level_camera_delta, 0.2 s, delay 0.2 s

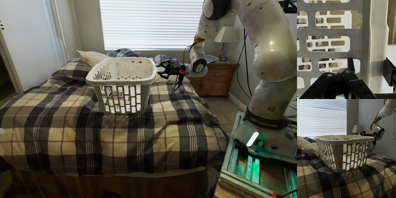R 57 298 1032, -100 -2 -4, 2 -100 1, 38. Camera 566, 1 46 89, 100 -2 0

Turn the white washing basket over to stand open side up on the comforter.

R500496505500502501521
